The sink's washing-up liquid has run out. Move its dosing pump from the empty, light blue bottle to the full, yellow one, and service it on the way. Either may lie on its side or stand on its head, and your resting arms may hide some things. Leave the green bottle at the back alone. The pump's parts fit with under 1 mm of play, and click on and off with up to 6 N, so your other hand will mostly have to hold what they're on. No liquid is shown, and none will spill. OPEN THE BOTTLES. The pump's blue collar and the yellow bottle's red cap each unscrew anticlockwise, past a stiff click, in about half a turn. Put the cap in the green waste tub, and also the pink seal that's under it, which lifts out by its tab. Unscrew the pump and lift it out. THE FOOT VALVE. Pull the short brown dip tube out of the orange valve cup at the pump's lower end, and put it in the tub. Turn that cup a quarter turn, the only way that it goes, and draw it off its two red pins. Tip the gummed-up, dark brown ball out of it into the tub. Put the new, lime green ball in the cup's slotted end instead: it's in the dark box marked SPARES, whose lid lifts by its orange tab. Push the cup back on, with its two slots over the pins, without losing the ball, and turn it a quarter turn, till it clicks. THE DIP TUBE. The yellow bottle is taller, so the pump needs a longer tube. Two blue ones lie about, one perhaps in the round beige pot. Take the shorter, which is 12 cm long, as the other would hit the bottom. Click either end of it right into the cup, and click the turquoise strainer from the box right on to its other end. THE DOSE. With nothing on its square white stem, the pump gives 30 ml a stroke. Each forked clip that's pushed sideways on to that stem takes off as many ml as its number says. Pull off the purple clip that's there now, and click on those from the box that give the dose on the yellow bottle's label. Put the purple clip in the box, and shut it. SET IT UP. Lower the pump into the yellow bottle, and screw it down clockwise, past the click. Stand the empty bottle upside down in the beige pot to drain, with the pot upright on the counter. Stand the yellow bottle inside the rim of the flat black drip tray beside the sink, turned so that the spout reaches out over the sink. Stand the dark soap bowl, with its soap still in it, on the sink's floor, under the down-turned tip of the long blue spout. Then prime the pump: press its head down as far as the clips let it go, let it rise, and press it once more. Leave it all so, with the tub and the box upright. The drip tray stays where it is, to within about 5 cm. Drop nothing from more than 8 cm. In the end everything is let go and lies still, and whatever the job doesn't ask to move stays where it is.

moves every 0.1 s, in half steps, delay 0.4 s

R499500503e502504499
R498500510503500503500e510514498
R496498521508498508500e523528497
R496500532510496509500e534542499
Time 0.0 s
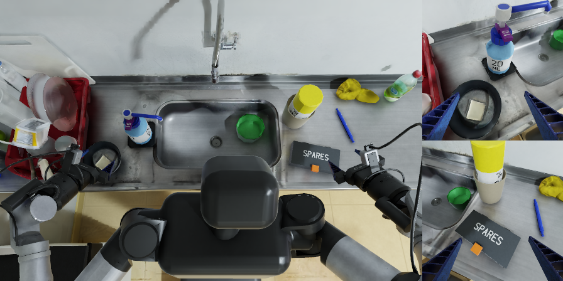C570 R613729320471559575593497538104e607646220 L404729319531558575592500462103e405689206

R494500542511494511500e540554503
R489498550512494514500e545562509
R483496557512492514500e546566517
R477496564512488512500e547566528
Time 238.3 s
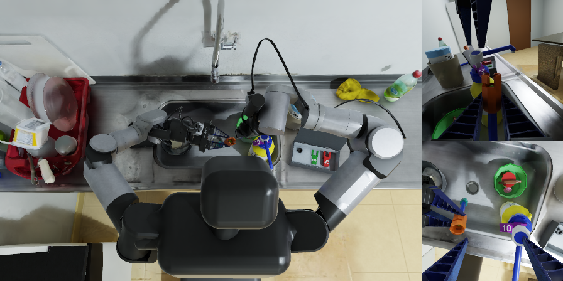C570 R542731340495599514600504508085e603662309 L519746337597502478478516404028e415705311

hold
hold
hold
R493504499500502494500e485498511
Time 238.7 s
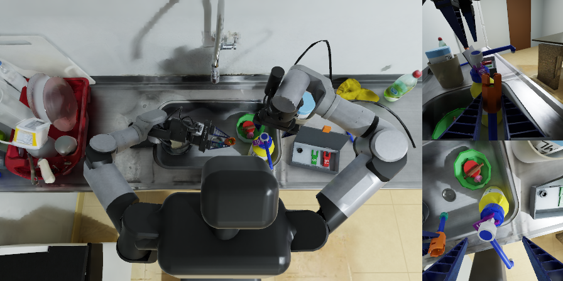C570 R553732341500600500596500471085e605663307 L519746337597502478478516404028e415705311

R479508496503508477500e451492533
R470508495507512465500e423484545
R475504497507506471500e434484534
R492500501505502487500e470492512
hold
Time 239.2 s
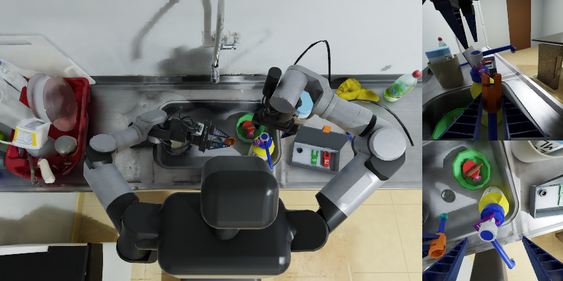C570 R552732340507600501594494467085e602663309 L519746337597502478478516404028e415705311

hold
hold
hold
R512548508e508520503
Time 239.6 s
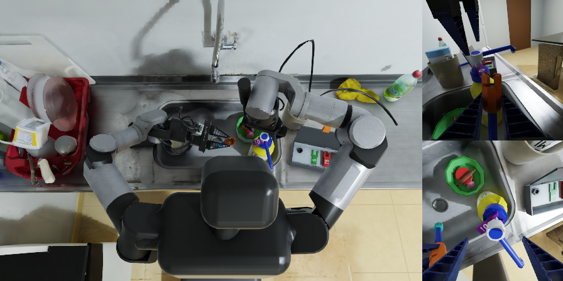C570 R548733340519598504592483464085e594663315 L519746337597502478478516404028e415705311

R531636511e520560511
R537660495e524570510
R521588483495500498500e512538504
R503520492
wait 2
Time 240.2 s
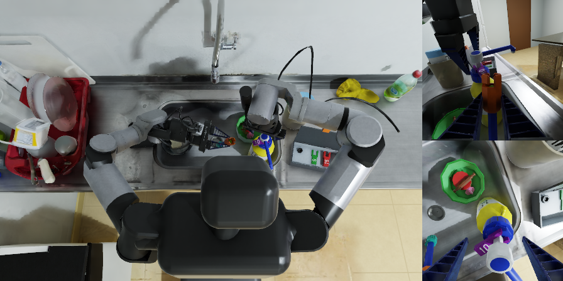C570 R553753342520598505592484463085e596667315 L519746337597502478478516404028e415705311

hold
R497500499500500500460
R498500501500500500460
R498500501500500500460
R500500500500500500460
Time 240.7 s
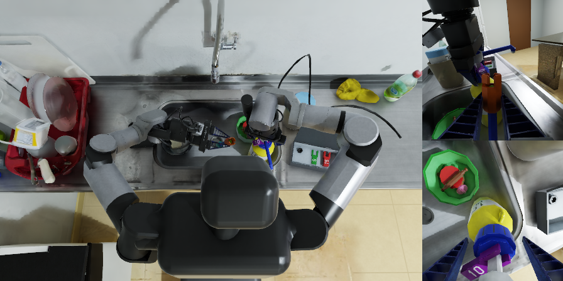C570 R553756341520598504591483463085e597671316 L519746337597502478478516404028e415705311

R500500500500500500460
R500500500500500500460
hold
hold
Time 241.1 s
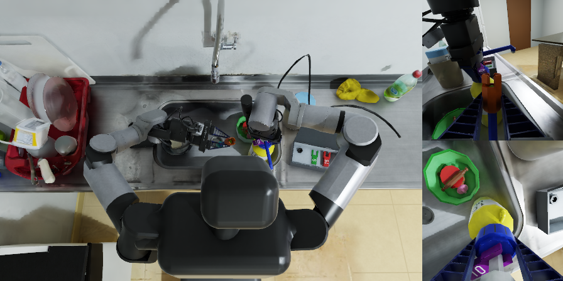C570 R553756341520598504591483463056e597671316 L519746337597502478478516404028e415705311

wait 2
R500484500497500508490e513494490
R499448498492502523490e540482470
R498420501493502535490e558474452
R499428507500502530490e548480458
R499466507501502513490e520490481
R498494501
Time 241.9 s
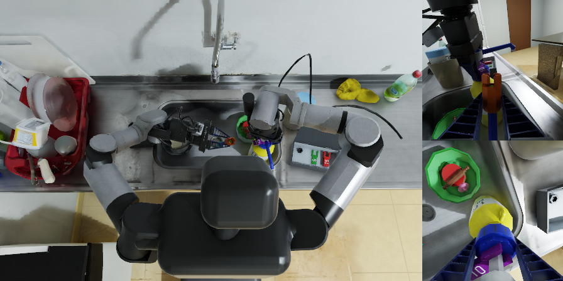C570 R553752340513599501593488464056e600669314 L519746337597502478478516404028e415705311

hold
hold
hold
R499500498500498500490e502498499
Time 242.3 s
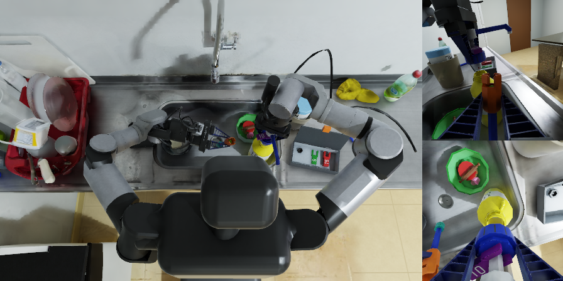C570 R553743341500600500593500464056e606667308 L519746337597502478478516404028e415705311

R497498499501494502490e502500499
R496498500503486501490e502500499
R492498501503480503490e500500500
R489496500505472502490e500498500
R487494501506466504490e500498500
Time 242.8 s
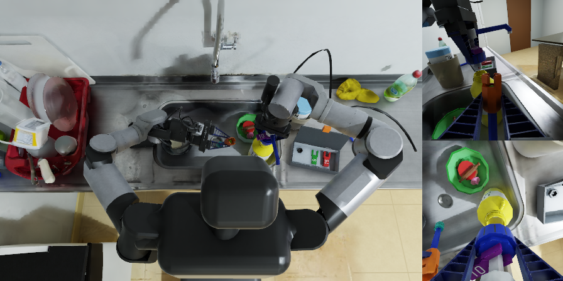C570 R553743341500600500594500466056e606666308 L519746337597502478478516404028e415705311

R483494501508462503490e500498500
R483492501508458503490e500498500
R480492500509452505490e500498500
R477492501510448504490e500498500
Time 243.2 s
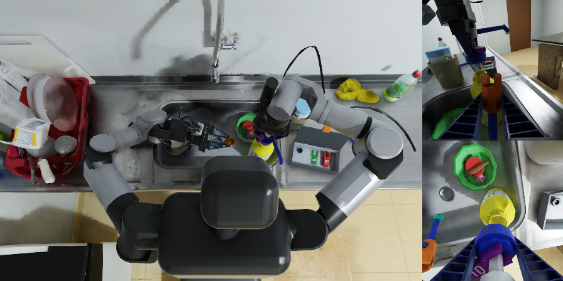C570 R551742341498600503599503486056e606666308 L519746337597502478478516404028e415705311

R477490501512446502490e500498500
R476490499512442502490e500498500
R473488498514438503490e500498500
R473488498514438503490e501498497
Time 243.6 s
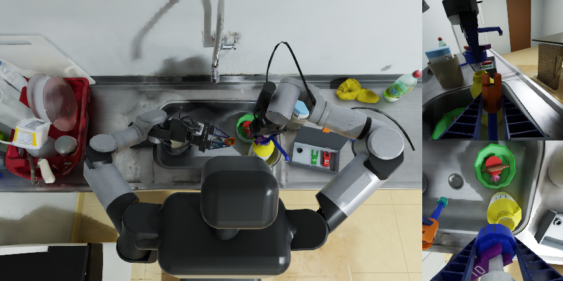C570 R547741341493600507598505521056e606666308 L519746337597502478478516404028e415705311

R472488496515438500490e500498500
R472488496515436500490e500498500
R469488493515434500490e500498500
R472488495516436498490e500498500
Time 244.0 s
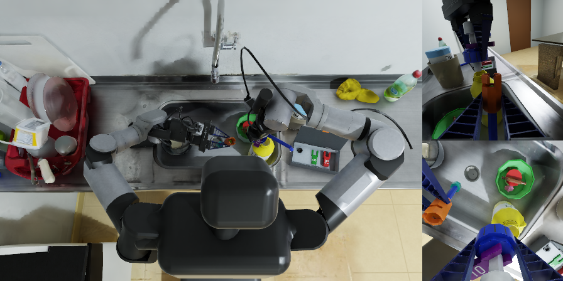C570 R542739340487598512578502562056e606666308 L519746337597502478478516404028e415705311

R473486492518436497490e500498500
R471486493518436497490e500498500
R471486493518438497490e500498500
R473488492518440497490e500498500
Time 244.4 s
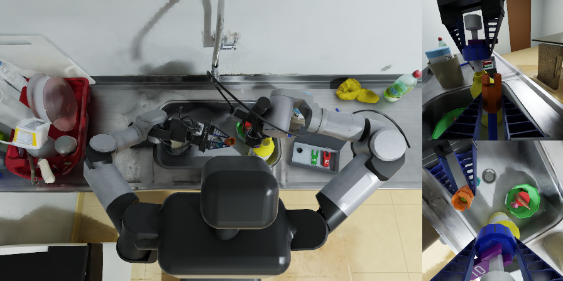C570 R536737339482597516540493591056e606665308 L519746337597502478478516404028e415705311

R474488489517442495490e500498500
R476488489517446495490e500498500
R475486491517448495490e500498500
R478488490516452496490e499498498
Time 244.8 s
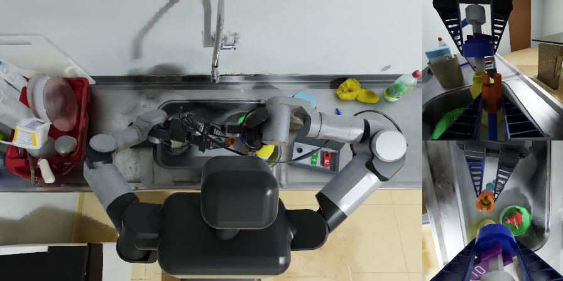C570 R530734337476595518494480598056e606665308 L519746337597502478478516404028e415705311

R479488491516456496490e501498497
R484490492516460496490e501498497
R484490494514466496490e501498497
R489492494510472498490e502498499
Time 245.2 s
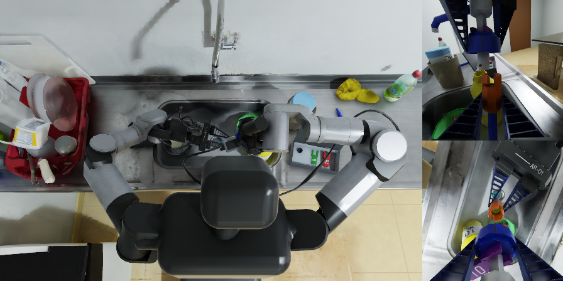C570 R525732335473594520453469583056e605665308 L519746337597502478478516404028e415705311

R490492496508478499490e502500499
R492494497506486498490e500500500
R495498498504492498490e498500501
Re502500499
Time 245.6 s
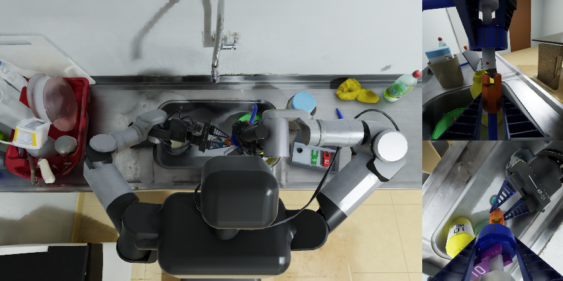C570 R523730333471593521435465567056e605664308 L519746337597502478478516404028e415705311

hold
hold
hold
hold
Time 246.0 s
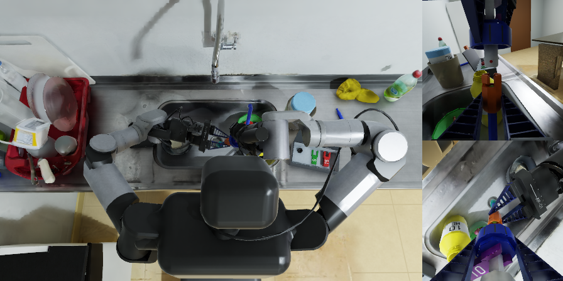C570 R522730333470593521431464562056e605664308 L519746337597502478478516404028e415705311

R498504501503500501490
R497510503
R498516501500504500490
R499512498
R499510498
R498512501
R498514501
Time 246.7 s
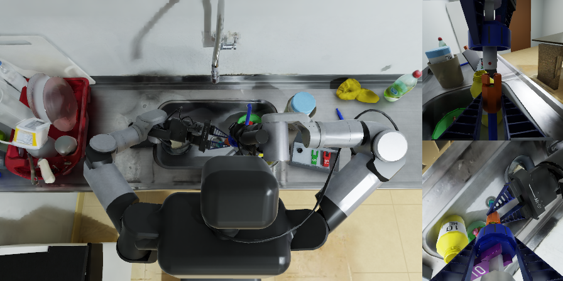C570 R521731334470592523431462562056e605665308 L519746337597502478478516404028e415705311

R498512501
R498510501
R498508501
R498508501
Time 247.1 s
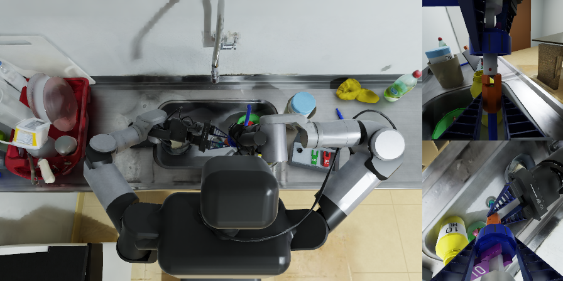C570 R521733334470593523431462562056e604665309 L519747337598502478478516404028e415705311

R498508501
R498508501
R498508501
R498508501
